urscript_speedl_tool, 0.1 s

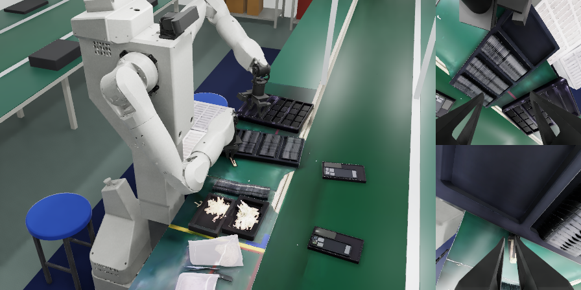R 56 1278 1774, 0 100 0, 97 0 25, 18. L 180 1108 1909, -8 100 -5, -49 0 87, 84. Camera 1299, 0 56 83, 100 0 0

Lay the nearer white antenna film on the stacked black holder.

speedl(in_tool([0.000, 0.013, -0.020, -0.09, 0.01, 0.01]), a=5) # right
rq_move(201) # right
speedl(in_tool([0.000, 0.000, 0.000, 0.00, 0.00, 0.00]), a=5) # left
rq_move(18) # left
